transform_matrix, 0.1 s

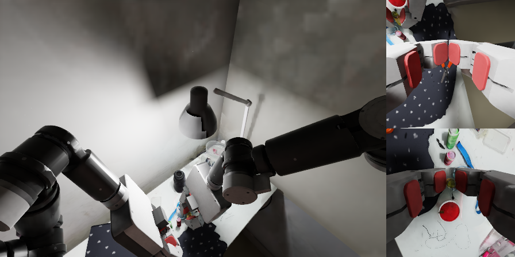R 315 10 40, -2 28 -96, 89 43 11, 16. L 183 36 165, -17 -38 -91, -88 -36 31, 7. Base. Camera 77 -1 757, 69 -2 -72, -1 -100 1
right matrix: -0.447 0.894 -0.017 0.315 0.856 0.433 0.282 0.010 0.260 0.111 -0.959 0.040; gripper: 0.016
left matrix: 0.448 -0.879 -0.165 0.183 -0.851 -0.362 -0.381 0.036 0.275 0.311 -0.910 0.165; gripper: 0.007
base: 0.000 0.000 0.000

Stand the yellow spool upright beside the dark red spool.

right matrix: -0.447 0.894 -0.017 0.314 0.856 0.433 0.282 0.012 0.260 0.111 -0.959 0.040
left gripper: 0.006
